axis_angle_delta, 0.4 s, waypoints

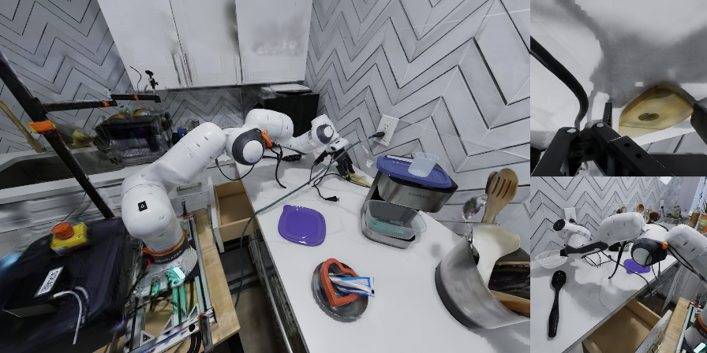R 860 -32 10, 30 -56 -77, 88 48 -1, 74. Camera 157 -478 515, 35 74 -57, 90 -44 -2

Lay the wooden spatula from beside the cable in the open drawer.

position: 0.3 0.0 0.1; rotation: -0.40 -0.90 -0.14 0.8; gripper: 7.4
